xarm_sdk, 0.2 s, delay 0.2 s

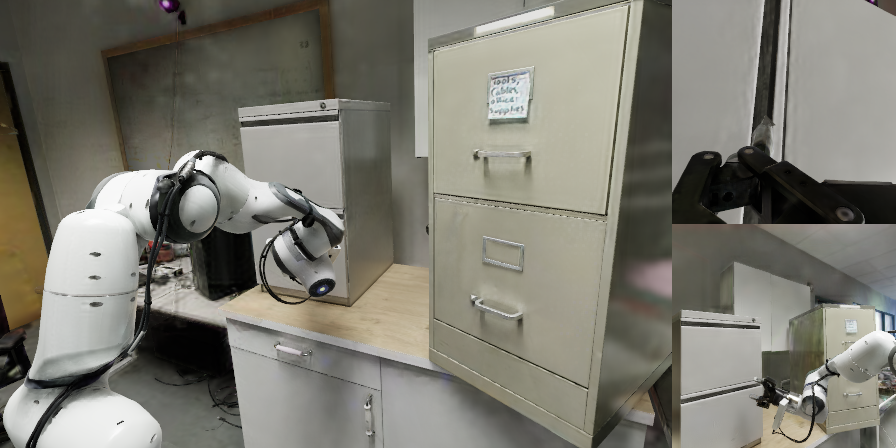R 740 198 344, 63 69 35, -45 -3 89, 88. Camera -171 -562 602, 80 54 -24, 55 -83 -6
arm.set_servo_cartesian([739.7, 198.0, 344.3, 68.6, 17.0, 131.0])
arm.set_gripper_position(846)

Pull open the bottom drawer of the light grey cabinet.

arm.set_servo_cartesian([759.2, 197.5, 358.4, 68.9, 16.8, 131.4])
